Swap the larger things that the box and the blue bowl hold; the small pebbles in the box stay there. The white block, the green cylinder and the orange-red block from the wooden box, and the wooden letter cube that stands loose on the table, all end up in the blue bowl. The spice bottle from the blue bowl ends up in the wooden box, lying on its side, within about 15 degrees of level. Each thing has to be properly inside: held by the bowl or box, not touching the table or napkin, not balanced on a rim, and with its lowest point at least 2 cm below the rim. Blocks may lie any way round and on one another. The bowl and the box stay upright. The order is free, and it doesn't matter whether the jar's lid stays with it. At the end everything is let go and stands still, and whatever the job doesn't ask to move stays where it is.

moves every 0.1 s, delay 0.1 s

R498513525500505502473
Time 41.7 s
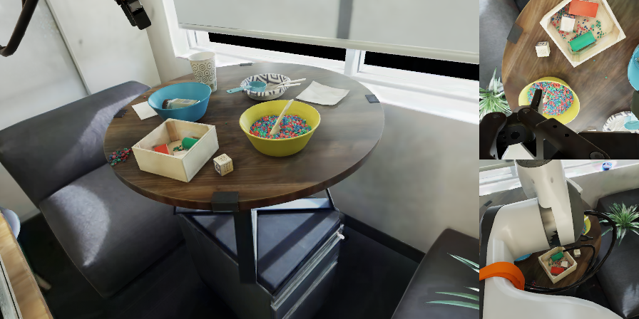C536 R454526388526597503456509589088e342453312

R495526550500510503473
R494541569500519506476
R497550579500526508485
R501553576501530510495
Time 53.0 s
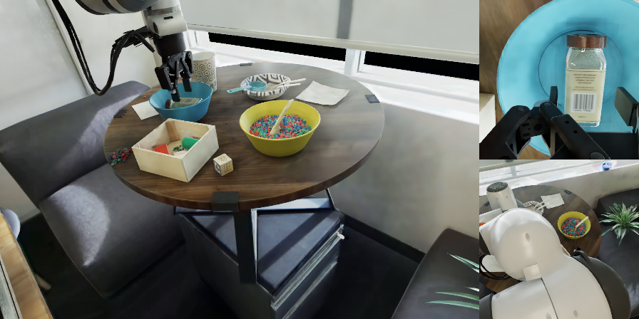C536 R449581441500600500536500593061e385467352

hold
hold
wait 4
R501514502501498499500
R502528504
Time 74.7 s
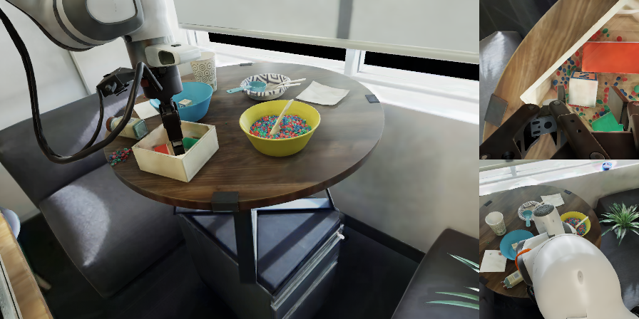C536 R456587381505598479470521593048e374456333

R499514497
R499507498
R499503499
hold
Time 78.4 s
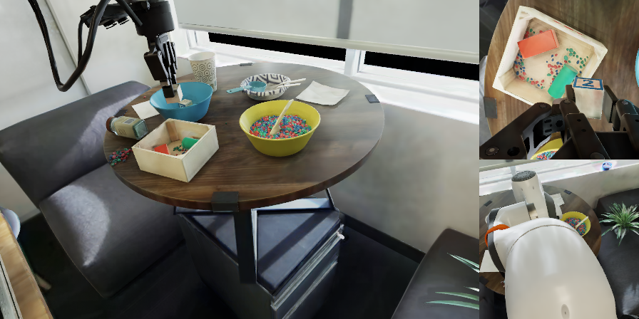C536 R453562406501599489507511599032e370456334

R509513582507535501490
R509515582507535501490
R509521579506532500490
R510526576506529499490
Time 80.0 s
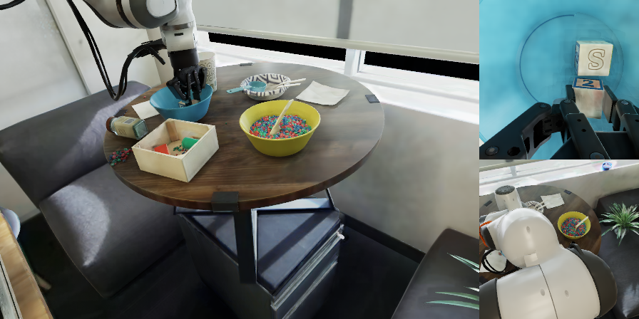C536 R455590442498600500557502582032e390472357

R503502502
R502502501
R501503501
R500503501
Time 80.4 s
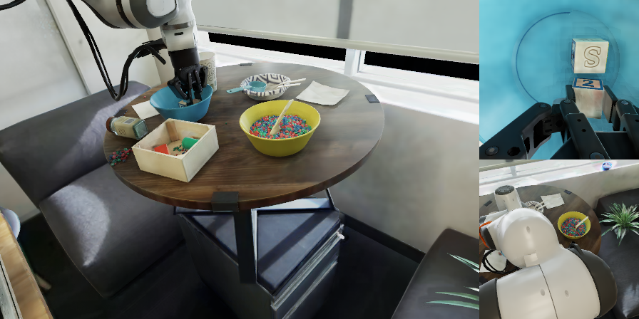C536 R456589443499600500557500582032e391472357

R500503501
hold
hold
hold
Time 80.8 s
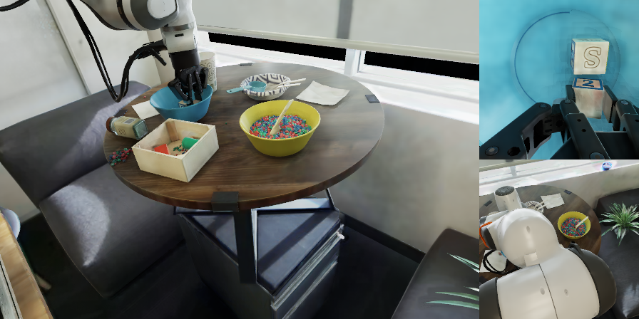C536 R456590443499600500557500582032e391472357

hold
hold
R500499500500500500514
R500498500500500500507
R500474500500500500507
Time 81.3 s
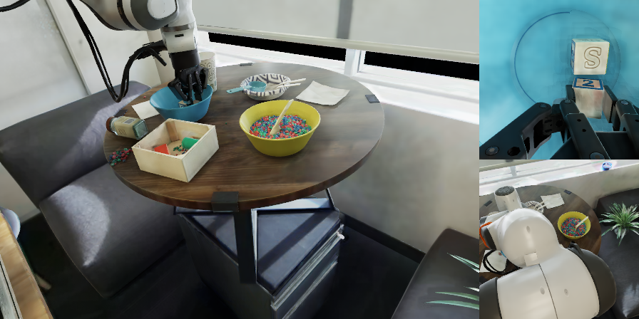C536 R456590443499600500557500582035e391472357

R500449500
R498441497
R495441494
R494453471502499500500
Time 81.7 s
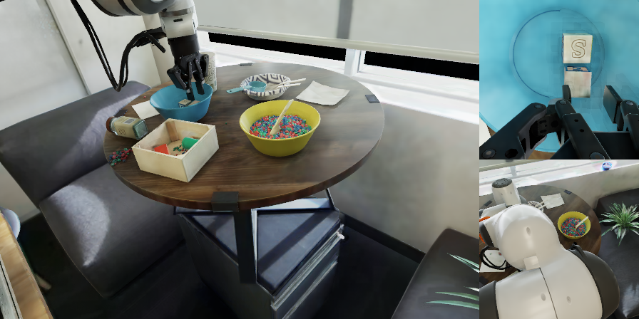C536 R458580444501600501557499582038e389470355

R495465449505498499500
R495478422508497498500
R496485403510496496500
R494492395511496494500
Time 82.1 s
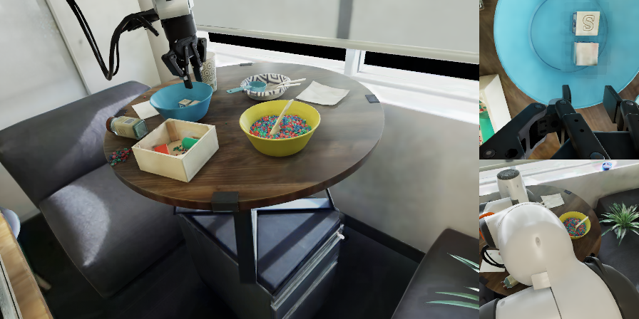C536 R460570433504600505557493582038e382463346

R491496395511496493500
R488503400512497493500
R488508406511496494500
R489515425509497495500
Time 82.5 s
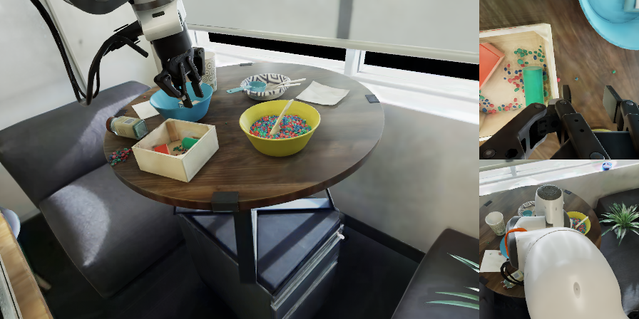C536 R464570405510598516554481582038e371455332

R491520443507497496500
R492527475504498498500
R494532498
R495524507
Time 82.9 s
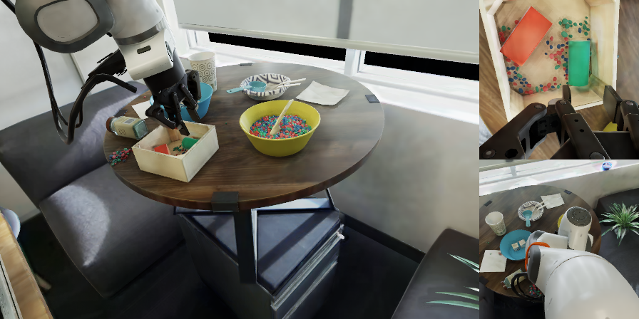C536 R463576388514597521552475582038e366454326

R497517508
R498509505
R499503503
R499501502
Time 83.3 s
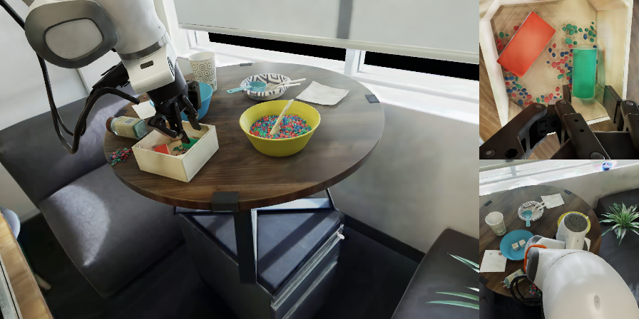C536 R462581390514597521552475582038e369454328

R499500502
hold
hold
hold
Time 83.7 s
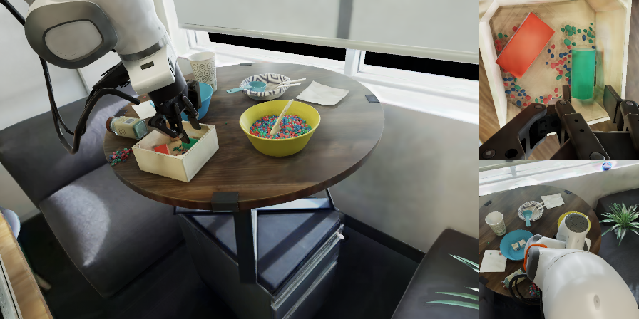C536 R462581390513596523551474582038e369454328

hold
R501509502500497500500
R502517505500495499500
R503524506500497500500
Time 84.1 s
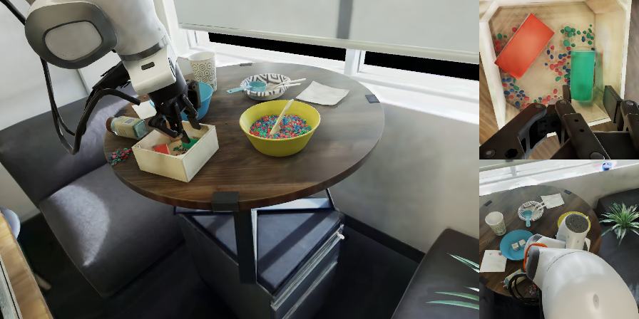C536 R462582391513596523550473583038e369455329

R504528506
R505526505
R506522505
R506513505
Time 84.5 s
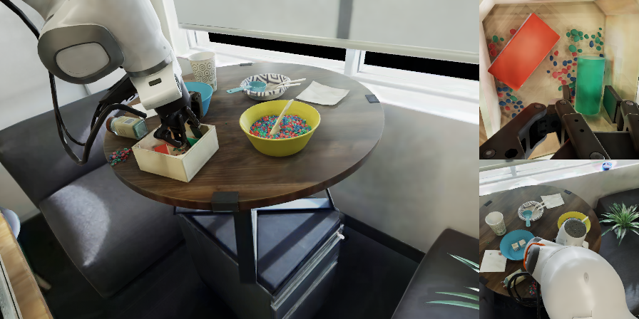C536 R462589392513596523548473583038e374456332

R505507504
R504503503
R503500503
R503500502
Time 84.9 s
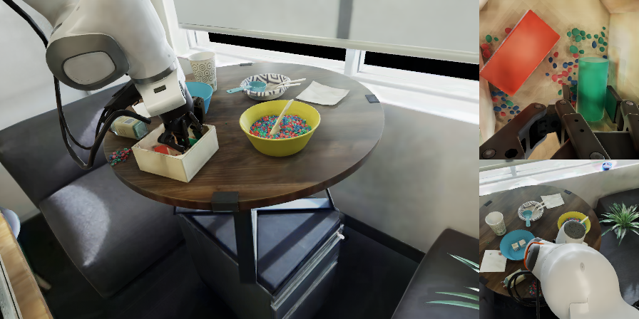C536 R463592392513596523548473584038e376457334

R502500502
R502500502
R501500502
R501500501
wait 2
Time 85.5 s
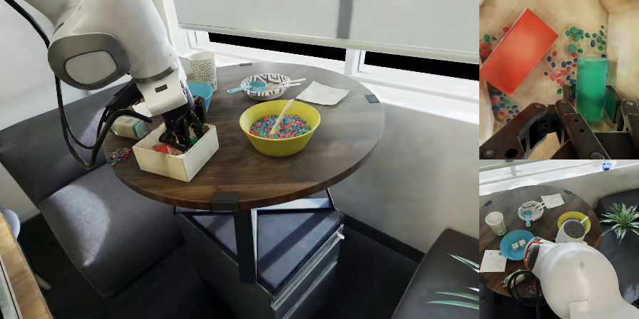C536 R463592393513596523548473584038e377457334

hold
hold
R500500500500500500462
R500500500500500500462
R500500500500500500466
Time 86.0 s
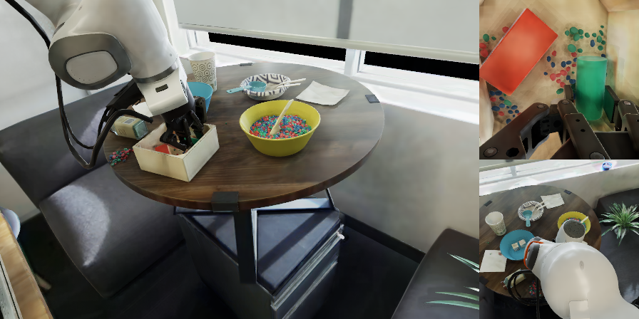C536 R464591393513596524548473584031e377457334

R499501498500501500473
R499500498500501500473
R499500498500501500473
R496476493
R493452488
R490434485
R489423482
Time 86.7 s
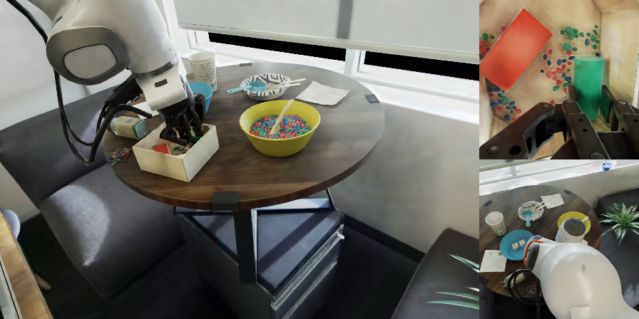C536 R464587393513596524548473583028e374456332

R485433495498501501490
R483449509496502502490
R474467542491504504490
R468479571487505507490
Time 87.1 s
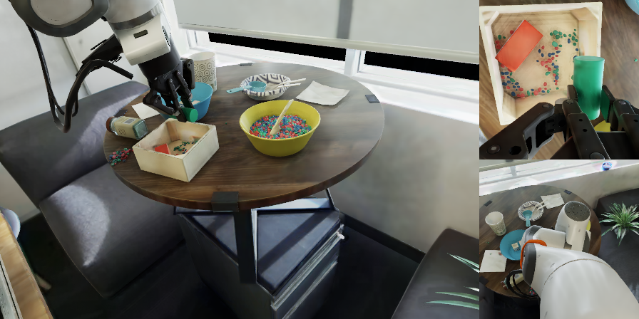C536 R460569394512597523549474583028e363453325

R465491588485506508490
R469499593485506508490
R477511587485506508490
R484520581486507508490
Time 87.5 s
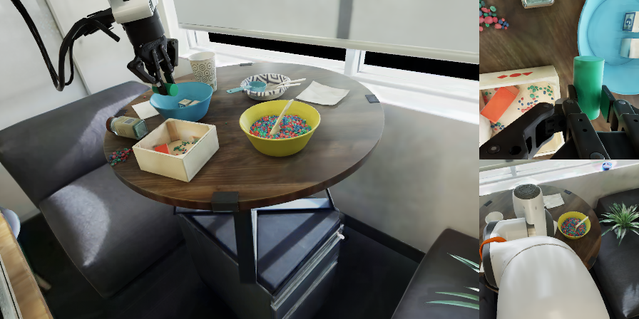C536 R446565418505599510553489584028e366455332

R495529559489506505490
R503535539493504503490
R509549515496502500490
R512558498497502499490
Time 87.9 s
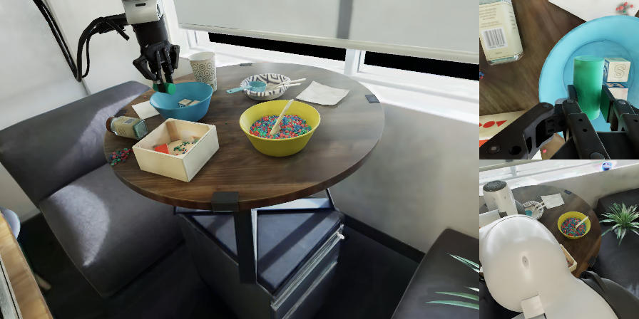C536 R441574436498600502557500582028e378461345

R512551495498501497490
R509542494499501497490
R507523496499501497490
R506508497500501496490
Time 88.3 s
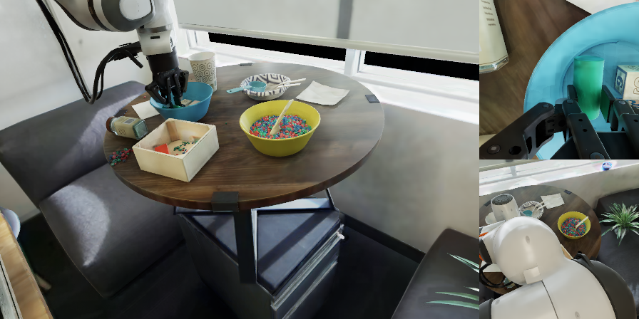C536 R442590436497600500557502582028e384465350

R506499497499501496490
R505496496499501496490
R504496496499501496490
R504496496499501496490
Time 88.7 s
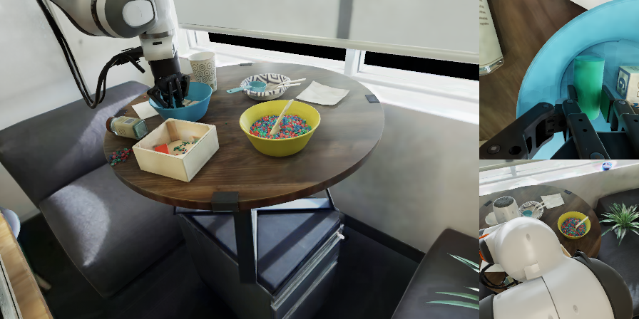C536 R443591436497600500557501582028e385466351

R503496496499501497490
R501497497
R500497497
R499497498
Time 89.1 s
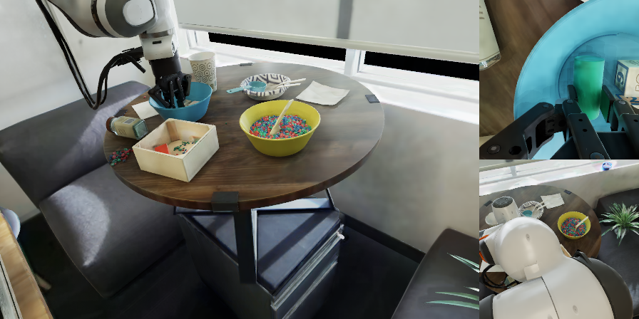C536 R444591436499600500558501581028e385466351

R498498498
R499499499
hold
hold
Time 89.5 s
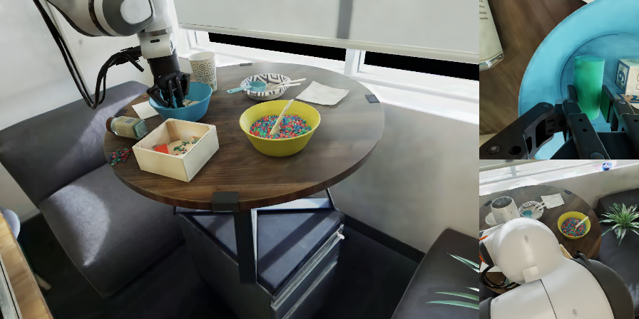C536 R444590435500600500558500581028e384466351

hold
hold
R500501501501500500514
R500500501501500500510
R500471500500500500510
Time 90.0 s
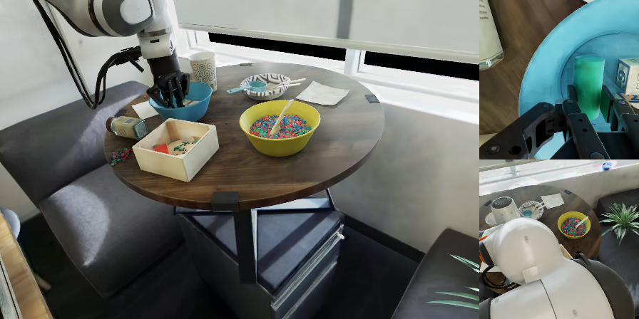C536 R444590435500600500558500581031e384465350

R500442500
R500437494499501501500
R498442490499503503500
R498460462496514506500
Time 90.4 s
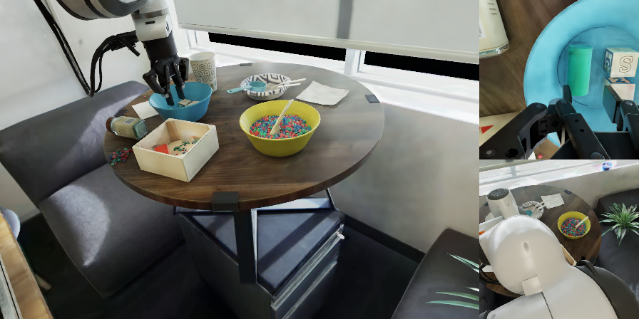C536 R445578435502600500559499581038e380462347

R502475437494523510500
R505488419493530512500
R505495412494532513500
R501502413495532513500
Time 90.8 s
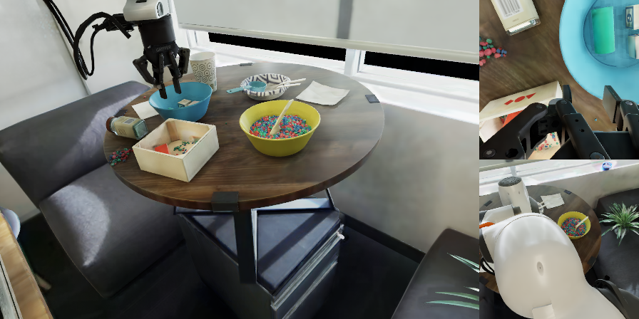C536 R448570418495600494575508566038e376458340

R497506416495532512500
R493513428497527511500
R490518439498523510500
R485527466500513507500
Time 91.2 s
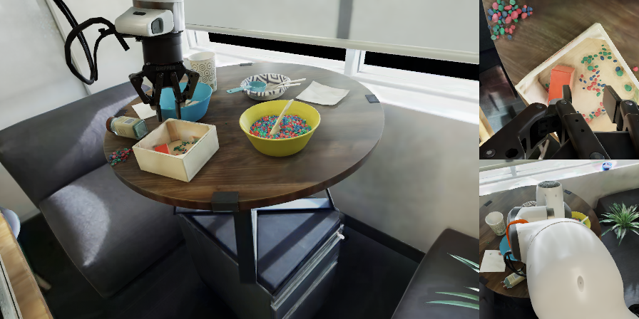C536 R451573392483598492590518539038e374456333

R483534489501505504500
R486526504
R490517509
R495508510
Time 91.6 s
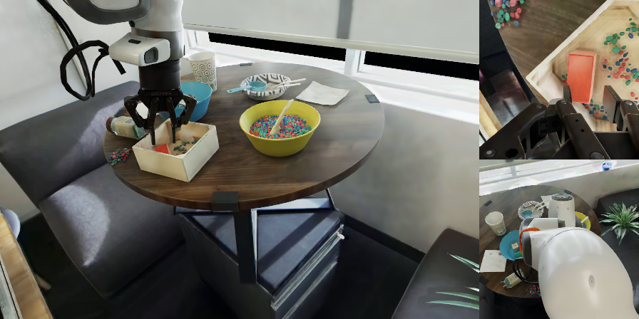C536 R447581384480598492592522533038e374456332

R498504510
R499502509
R499502509
R500503507
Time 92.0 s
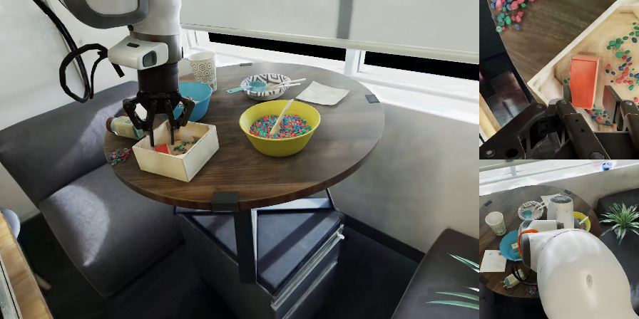C536 R446582385479598493592522533038e374456332

R501503505
R502502502
R503501501
R504500500
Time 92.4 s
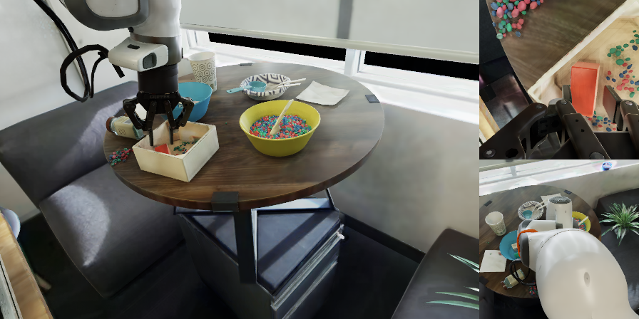C536 R446583386479597494592522533038e374456332

R503499500
hold
hold
hold
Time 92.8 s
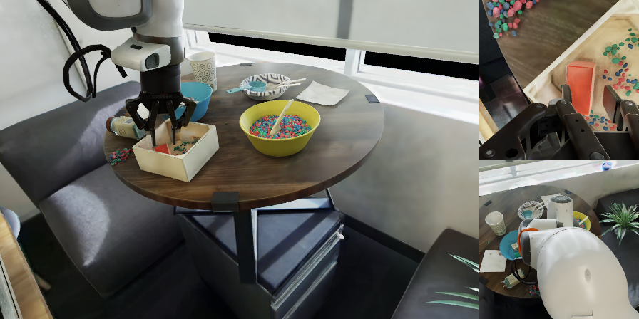C536 R447583386479598494592522532038e375457333

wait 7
R496506498498500499509
R494513497498501498509
R494520497498501498506
R495525497
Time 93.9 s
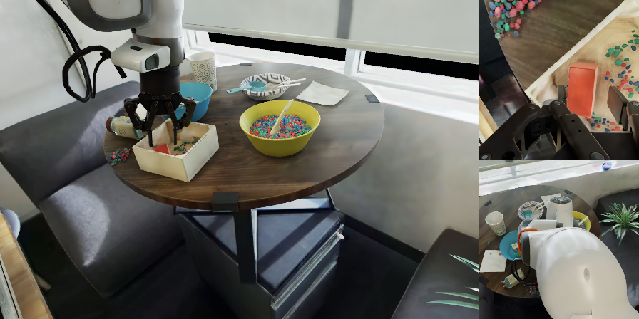C536 R446584386478597494592523533047e375457333

R497524498
R498521499
R499514499
R500509500
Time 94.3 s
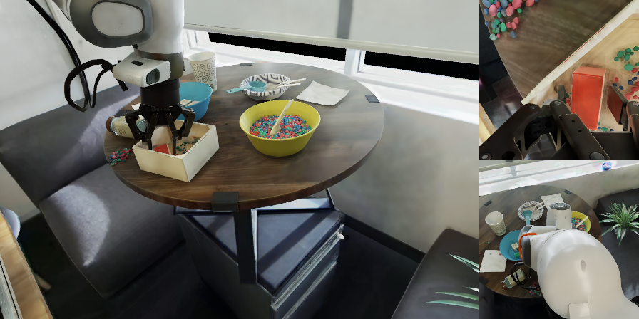C536 R444589386477597493591524533047e377457334

R501505500
R501503500499501497500
R501503500499501497500
R501503500
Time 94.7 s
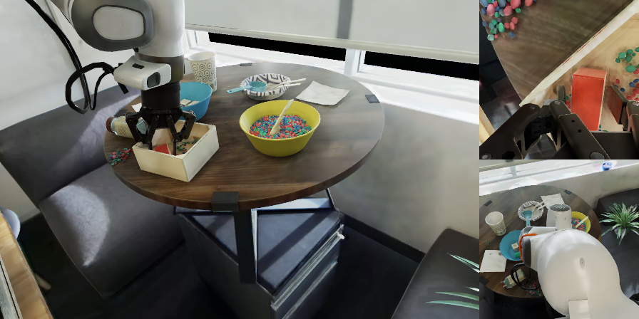C536 R444590386477597493591524533047e377458335

R500503499
R500502499
hold
hold
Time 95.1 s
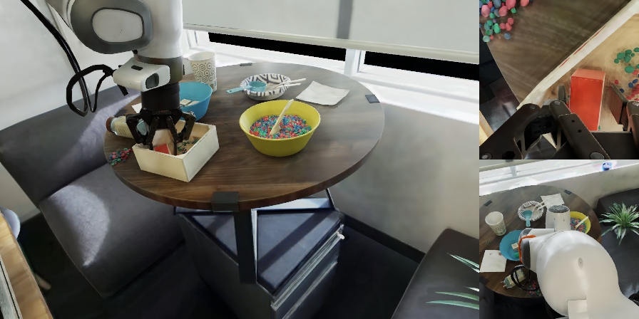C536 R444591386479598493592522532047e377458335

hold
hold
hold
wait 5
R500499499500500500460
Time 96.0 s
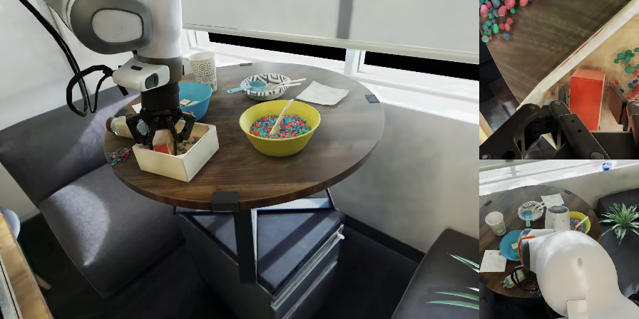C536 R444591386480598492592522532047e377458335

R500499499500500500460
R499499499500500500460
R499499499500500500467
R499499500500500500467
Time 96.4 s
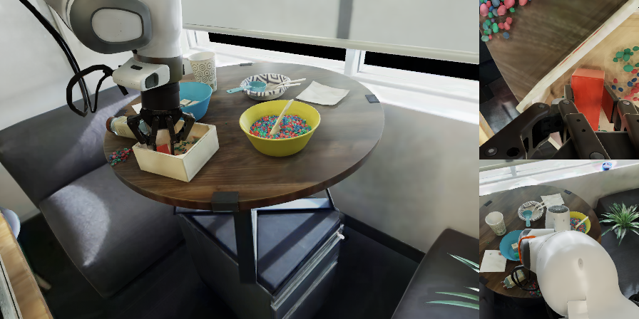C536 R445591386480598492592521532034e377458335

R499499500500500500467
R502478501
R506456503
R508439504
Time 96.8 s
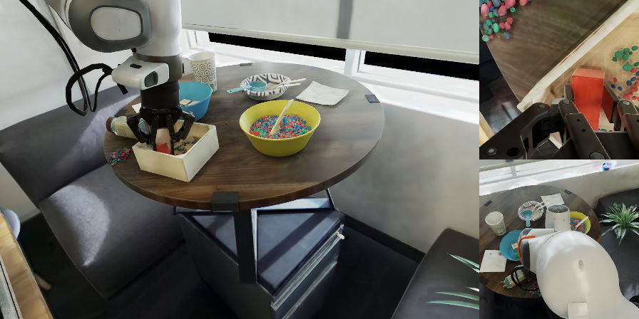C536 R445589386480598493592521532034e376457334

R511429505
R508441511500497500490
R505457517500495500490
R504473542501487498490
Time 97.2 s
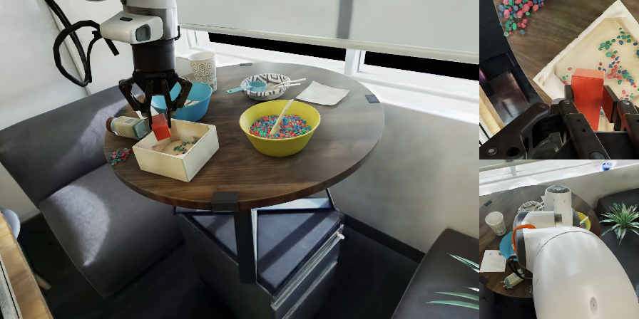C536 R447572387482598493593520532033e370455330

R505482564502479496490
R506490580503474495490
R509496588503472495490
R513505588504472496490
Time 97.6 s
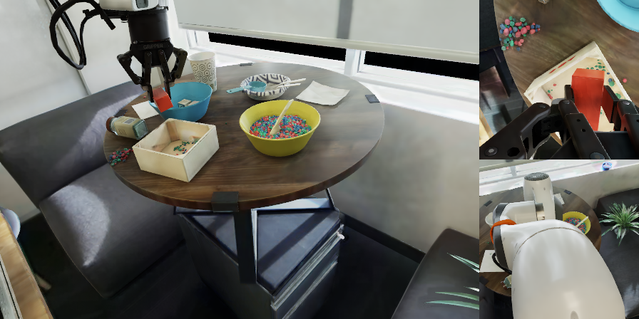C536 R447563403490599493586512550033e369455333

R516511588505473496490
R517517587506473496490
R517521587506474497490
R515528577505478498490
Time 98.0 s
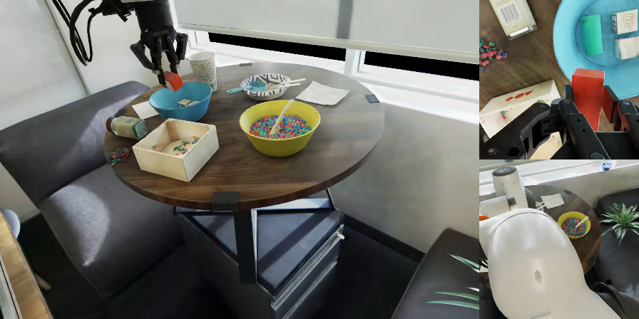C536 R447563427498600497570504571033e375459341

R514533568504482499490
R513540543502489501490
R511545523501495502490
R510544511
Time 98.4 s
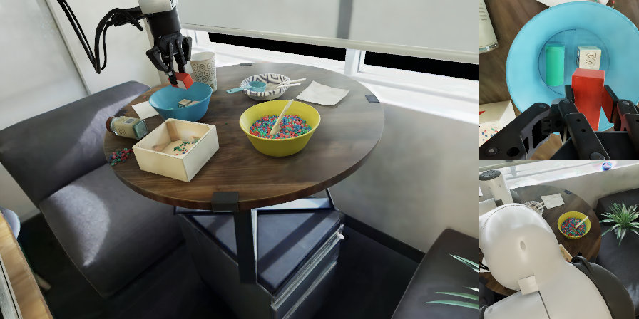C536 R449571443501600499558500581033e382465350

R509540507
R507528506
R506518505
R505510504
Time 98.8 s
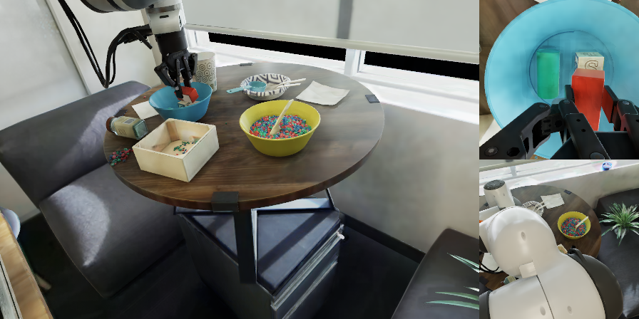C536 R450580444500600499558501582033e386468354

R505506504
R505506504
R504506503
R503505503
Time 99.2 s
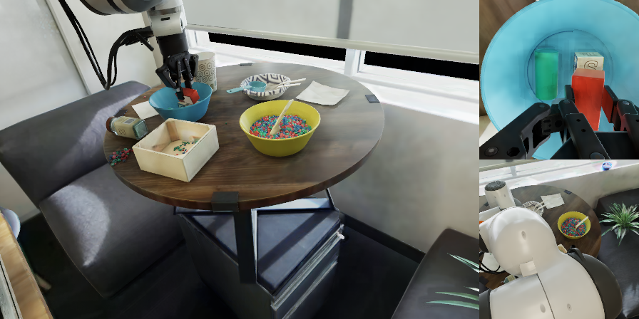C536 R450582444500600499558500582033e387469354

R502503504
R501501504
R499499504
R499499503
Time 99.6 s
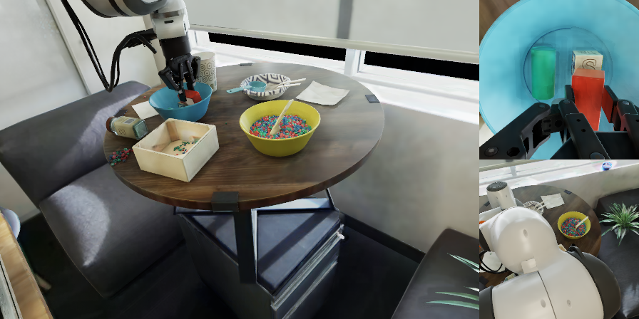C536 R451583445500600500557500582033e388469355

R498499501
hold
R499500498
R499500498
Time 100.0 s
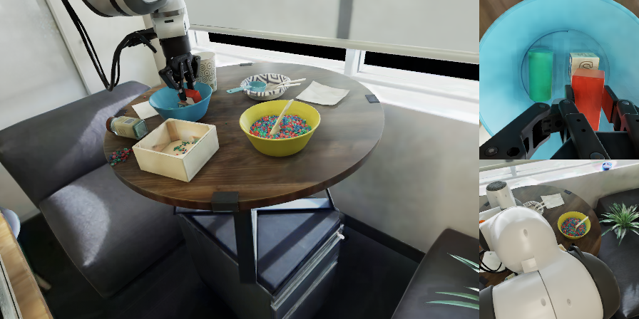C536 R451583445500600500557500582033e388470355

R499500498
R498500499
R498500499
R498500499
R498500499
R498500499
hold
R499499499500501500528
R499499499500501500528
R498481499500501500528
R497462498500500500519
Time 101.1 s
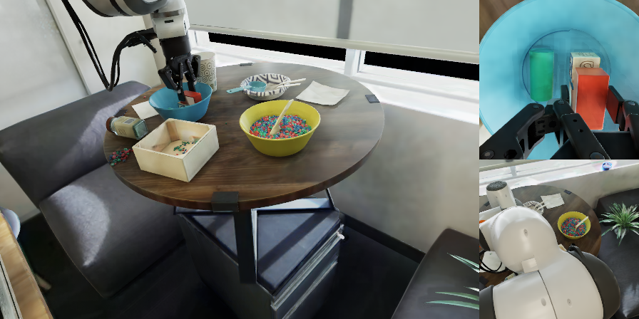C536 R451583445499600500557500582046e388469355

R477457487500497500511
R457459475500493499500
R433472460500489499500
R417484448500487499500
